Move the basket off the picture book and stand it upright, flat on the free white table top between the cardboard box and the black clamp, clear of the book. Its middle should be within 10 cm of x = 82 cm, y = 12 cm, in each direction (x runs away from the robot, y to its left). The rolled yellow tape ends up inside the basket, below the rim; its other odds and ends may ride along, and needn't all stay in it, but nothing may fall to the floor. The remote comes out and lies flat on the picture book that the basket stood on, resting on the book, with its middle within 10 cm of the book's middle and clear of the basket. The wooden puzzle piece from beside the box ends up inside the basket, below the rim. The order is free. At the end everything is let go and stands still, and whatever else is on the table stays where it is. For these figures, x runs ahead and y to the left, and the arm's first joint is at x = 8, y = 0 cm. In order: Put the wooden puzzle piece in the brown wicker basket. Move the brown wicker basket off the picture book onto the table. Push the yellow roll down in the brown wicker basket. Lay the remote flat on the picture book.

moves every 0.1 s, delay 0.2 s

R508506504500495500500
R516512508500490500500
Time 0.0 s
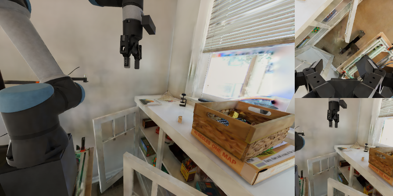C515 R486498352501600499470499405085

R532525516500481500500
R540532520500475501500
R549541525500469501500
R551542526500467501500
R554544528500467501495
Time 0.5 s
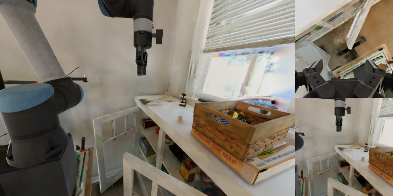C515 R500508358501600499499499400085

R554542528500467501495
R554543528500467501495
R553542527500466501500
R553543527500466501500
R553542528500466501500
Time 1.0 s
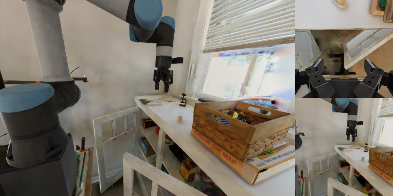C515 R522525369501600500544499410080

R554543528500467501500
R554543528500467501500
R548539525500470501500
R542535523500473501500
R528525516500481501495
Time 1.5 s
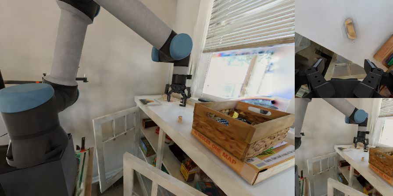C515 R549546382500600500586500448080

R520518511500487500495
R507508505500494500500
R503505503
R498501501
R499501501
